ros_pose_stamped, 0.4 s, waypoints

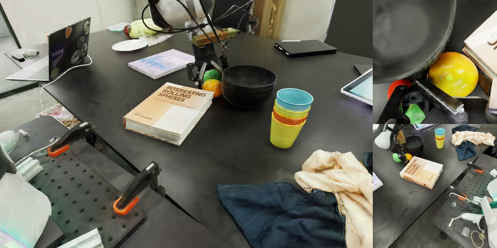R 654 82 29, -12 -38 -92, -87 49 -9, 83. Camera 53 -320 401, 60 53 -59, 65 -76 -2
pose: {position: {x: 0.6535, y: 0.0820, z: 0.0290}, orientation: {x: 0.486, y: -0.851, z: 0.137, w: 0.148}}
gripper: {position: 0.0835}

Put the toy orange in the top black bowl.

pose: {position: {x: 0.6534, y: 0.0835, z: 0.0296}, orientation: {x: 0.486, y: -0.851, z: 0.135, w: 0.147}}
gripper: {position: 0.0839}
